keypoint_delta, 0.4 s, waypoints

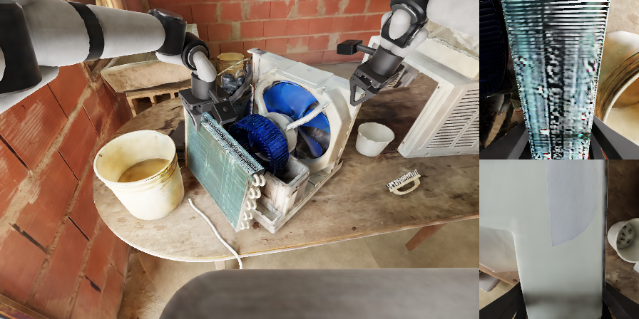R 300 321 535, -10 97 22, 77 -7 64, 52. L -100 367 495, -13 99 0, -82 -11 -56, 41. Base. Camera 612, -2 71 70, 100 2 0

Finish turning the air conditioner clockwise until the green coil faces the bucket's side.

R509508491534497518471505463 L505479506539506536472495490 B501517485
